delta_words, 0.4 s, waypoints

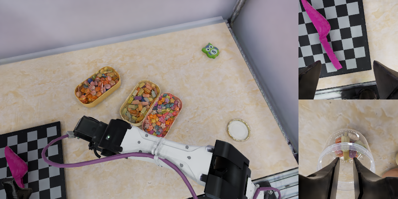R -110 688 97, -28 95 11, 36 0 93, 22. L -350 544 -39, -5 78 62, 100 -1 8, 85. Camera 740, 1 93 37, 100 -1 0

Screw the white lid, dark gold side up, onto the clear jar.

R right 2 up 71 away 3 cw 1 tipleft 1 close 1 L right 0 tipaway 0 open 1
